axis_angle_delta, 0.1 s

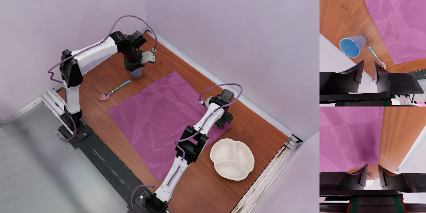R 554 -260 38, 32 -6 -94, 93 -14 33, 33. L 396 269 179, 33 0 -94, -64 -74 -22, 30. Camera -99 -430 1192, 36 36 -86, 71 -71 0

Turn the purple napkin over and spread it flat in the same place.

right position: 0.0 0.0 0.0; gripper: 3.3
left position: 3.3 -1.4 0.2; rotation: 0.48 -0.27 -0.84 10.2; gripper: 3.1
